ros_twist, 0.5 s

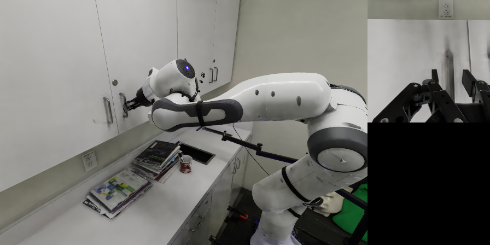R 616 137 599, 84 -2 -55, 2 100 -1, 40. Camera 25 597 866, 52 -75 -42, -82 -57 0

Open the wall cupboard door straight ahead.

twist: {linear: {x: 0.012, y: 0.000, z: -0.003}, angular: {x: 0.00, y: -0.01, z: 0.01}}
gripper: {position: 0.040}
